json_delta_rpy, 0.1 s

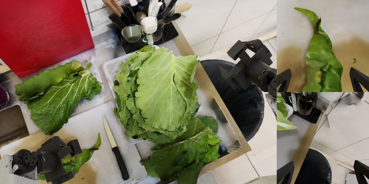R 442 -241 235, 79 3 -61, 32 -87 38, 89. L 387 318 55, -1 -42 -91, -100 -1 1, 89. Camera 206 157 1009, 30 -13 -95, -39 -92 0

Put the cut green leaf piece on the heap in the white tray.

{"left": {"position": {"x": -0.6, "y": -0.8, "z": -3.1}, "rotation": {"roll": -0.1, "pitch": 0.0, "yaw": 0.2}, "grip": 1.00}}
